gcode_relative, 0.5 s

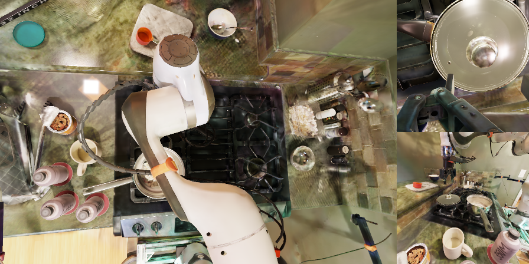R 650 166 234, 1 -2 -100, 20 98 -1, 80. Camera 444 216 929, 13 -23 -96, -1 -97 23

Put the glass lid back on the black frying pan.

G91 G1 X-0.5 Y0.2 Z-0.5 A-0.1 B-0.2 C-0.1 S80.4
